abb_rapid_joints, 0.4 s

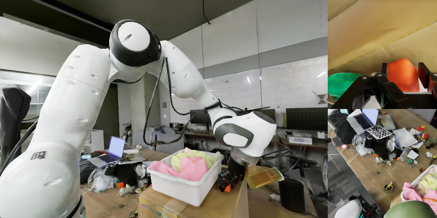R joints -21 20 -15 -118 45 127 -123, 522 -249 280, 25 40 -88, -84 54 1, 48. Camera -89 -382 616, 81 58 1, 58 -81 -6
MoveAbsJ [-20.7,20.5,-15.0,-118.2,44.8,127.2,-123.3], vmax, fine, tool0;
g_MoveTo 47.9;

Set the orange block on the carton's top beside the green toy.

MoveAbsJ [-20.3,19.8,-15.3,-119.3,45.5,128.5,-123.4], vmax, fine, tool0;
g_MoveTo 7.5;
